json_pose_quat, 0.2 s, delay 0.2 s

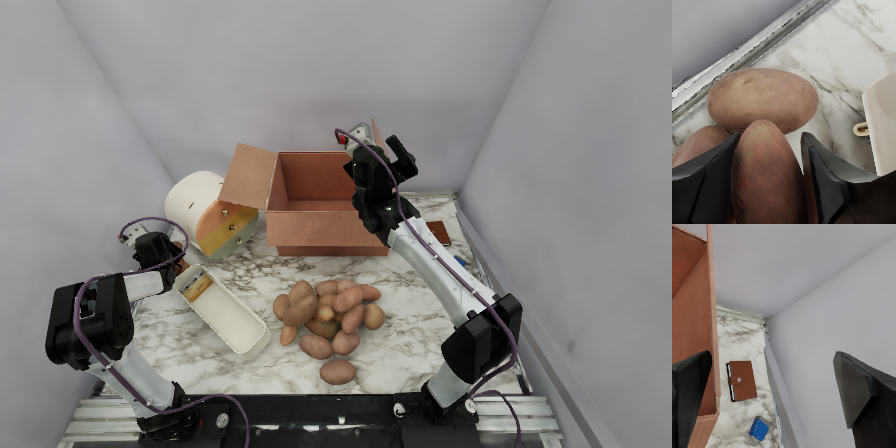R 478 -228 394, 92 -37 -11, -20 -70 69, 92. L 462 472 67, 73 52 -45, 66 -71 25, 45. Camera -59 -59 851, 62 -3 -78, -5 -100 0
{"right": {"position": [0.478, -0.228, 0.394], "rotation": [0.362, 0.733, 0.139, 0.559], "gripper": 0.092}, "left": {"position": [0.462, 0.472, 0.067], "rotation": [0.087, -0.765, -0.372, -0.518], "gripper": 0.045}}

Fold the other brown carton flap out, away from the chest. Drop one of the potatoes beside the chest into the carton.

{"right": {"position": [0.477, -0.274, 0.412], "rotation": [0.305, 0.734, 0.143, 0.589]}, "left": {"position": [0.457, 0.491, 0.156], "rotation": [0.092, -0.724, -0.378, -0.570], "gripper": 0.000}}
